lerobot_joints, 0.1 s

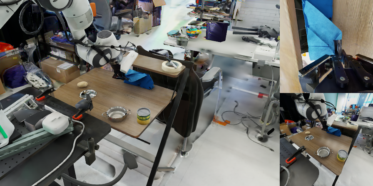R joints -14 51 11 -108 0 184 -107, 705 -33 65, 43 7 -90, -89 -12 -44, 8. Camera -174 -803 705, 68 50 -54, 59 -81 0
{"j1.pos": -14.0, "j2.pos": 51.3, "j3.pos": 10.7, "j4.pos": -108.0, "j5.pos": 0.1, "j6.pos": 184.4, "j7.pos": -106.8, "grip.pos": 10}

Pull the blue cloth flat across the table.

{"j1.pos": -14.2, "j2.pos": 54.7, "j3.pos": 10.7, "j4.pos": -105.2, "j5.pos": -0.8, "j6.pos": 186.6, "j7.pos": -107.9, "grip.pos": 0}
